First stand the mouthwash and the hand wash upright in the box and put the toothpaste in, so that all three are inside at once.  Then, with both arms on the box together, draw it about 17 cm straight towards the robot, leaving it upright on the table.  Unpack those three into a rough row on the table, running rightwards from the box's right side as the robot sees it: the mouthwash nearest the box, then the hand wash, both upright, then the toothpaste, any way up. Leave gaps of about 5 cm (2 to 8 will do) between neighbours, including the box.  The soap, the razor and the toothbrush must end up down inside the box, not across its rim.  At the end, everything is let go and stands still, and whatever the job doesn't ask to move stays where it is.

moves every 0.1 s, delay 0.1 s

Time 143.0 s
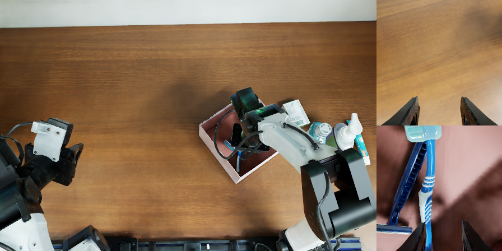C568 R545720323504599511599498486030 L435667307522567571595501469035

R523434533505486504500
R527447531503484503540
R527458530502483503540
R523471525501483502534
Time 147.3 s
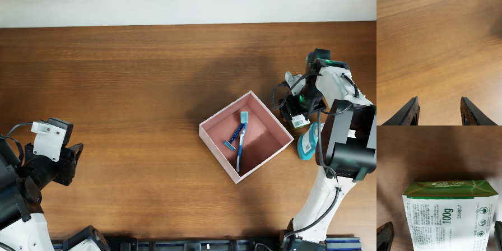C568 R584726348497600499595503531085 L435667307522567571595501469035

R500498501
R500498501
R500498501
R500498501500500499460
R500498501500500499460
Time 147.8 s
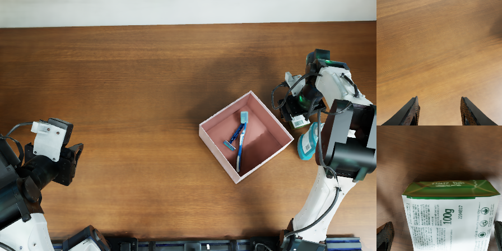C568 R584726348497600499595503531074 L435667307522567571595501469035

R500498501500500499476
R500498501500500500487
R500498501500500500487
R500498501500500500487
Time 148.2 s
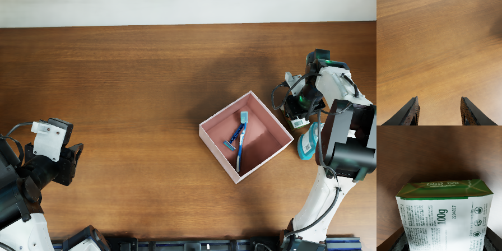C568 R584726348497600499595503531053 L435667307522567571595501469035

R500492502
R500487503
R500478504
R501471507504500499490
R501464509505500499490
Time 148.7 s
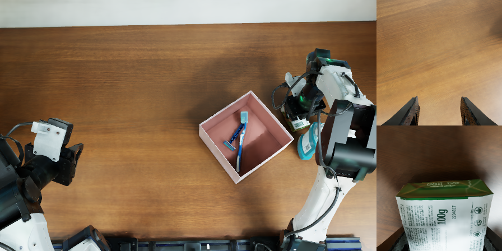C568 R584725346497600496595505531053 L435667307522567571595501469035

R501457508505500499490
R502460512507500499490
R502467513509500499490
R501474511508500499490
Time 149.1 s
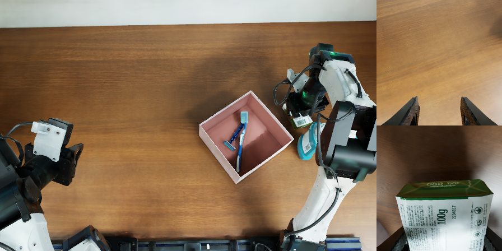C568 R584719346496600494595506531053 L435667307522567571595501469035

R501478508506500499490
R501478508506500499490
R501478509506500499490
R501481508506500499490
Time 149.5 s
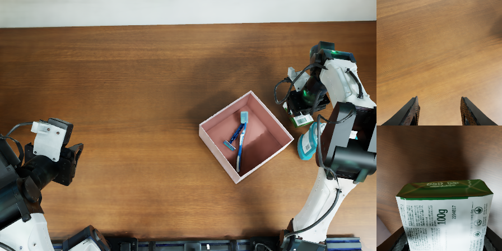C568 R584717347496600495595505531053 L435667307522567571595501469035

R501487505504500499490
R500495502
hold
R500502499
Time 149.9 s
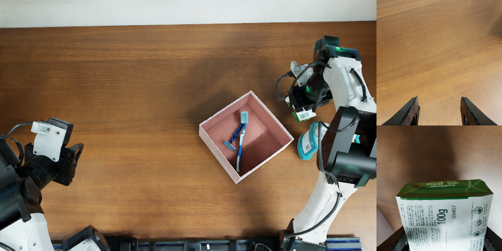C568 R584713349497600500595502531053 L435667307522567571595501469035

R500502499
R500502499
R500502499
R500502500
R500502500
R500502500
R500502500
R500502500
R500502500
R500502500
R500502500
R500502499
R500502499
R500502499
R494493498500499500490
R489483497
R483465495501499500490
R477449496503499500490
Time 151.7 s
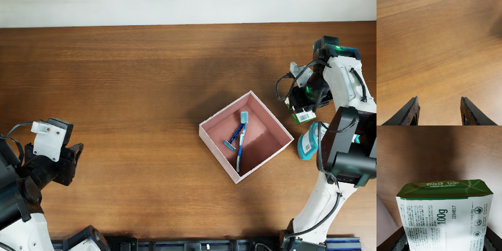C568 R583711346497600496595504532053 L435667307522567571595501469035

R468443493505495500490
R463442491507491499490
R462462483506488500490
R464481478504487500490
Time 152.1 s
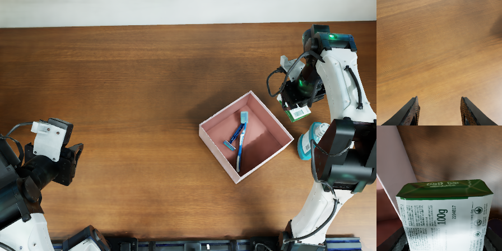C568 R573697343497600496592504539053 L435667307522567571595501469035

R471495472501487500490
R473507468500487500490
R474512467500487500490
R478510470500490500490
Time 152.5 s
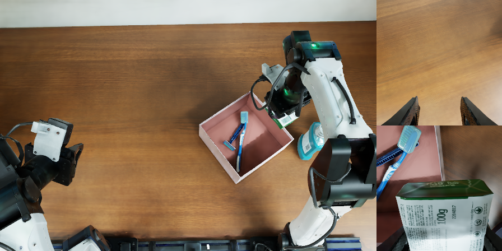C568 R562695336497600497586504551053 L435667307522567571595501469035

R478512471501493500490
R477516472501497500490
R483512476
R485515480
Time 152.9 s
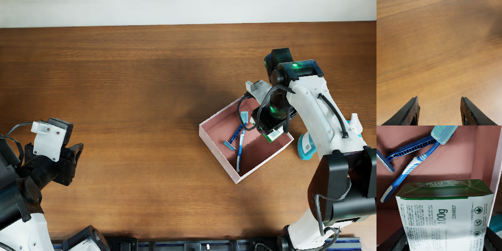C568 R554700328498600496581504559053 L435667307522567571595501469035

R485519483
R485525482
R489527483
R495518487
